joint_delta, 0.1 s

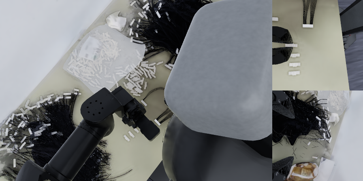R joints 27 -24 -46 -146 33 71 97, 264 -447 245, 52 20 -83, 37 -93 0, 92. L joints -56 40 -101 -115 -31 -17 -78, 152 86 26, -30 6 -95, 17 99 1, 6. Camera 145 116 937, 11 -13 -99, -78 -62 0

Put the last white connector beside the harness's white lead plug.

L514506500502487510515494
